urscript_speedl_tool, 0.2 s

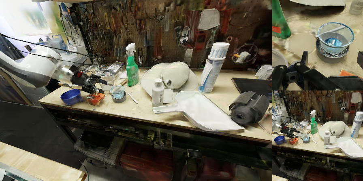R -194 299 487, 87 49 5, 5 1 -100, 88. Camera 378, -4 56 83, 100 8 0

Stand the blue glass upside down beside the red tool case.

speedl(in_tool([-0.013, 0.031, 0.052, 0.03, 0.00, -0.01]), a=5)
rq_move(0)
